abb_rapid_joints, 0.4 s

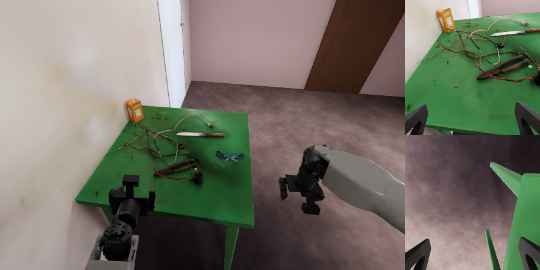R joints -43 -54 58 96 33 46 82, 557 -281 164, 0 0 -100, 13 99 0, 89. L joints -14 8 2 -119 0 34 -2, 554 275 231, 94 8 -32, 3 -99 -15, 89. Torso joints -240. Base. Camera 155 58 805, 76 -1 -65, 0 -100 0
T_ROB_R: MoveAbsJ [-42.6,-53.6,57.7,96.1,33.3,46.2,81.6], vmax, fine, tool0;
T_ROB_R: g_MoveTo 89.3;
T_ROB_L: MoveAbsJ [-14.3,7.9,1.7,-119.2,-0.2,34.4,-1.9], vmax, fine, tool0;
T_ROB_L: g_MoveTo 89.0;
Set_torso [-240.0];
Set_base [0.0,0.0,0.0];

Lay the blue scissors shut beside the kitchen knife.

Set_base [19.7,1.1,0.5];
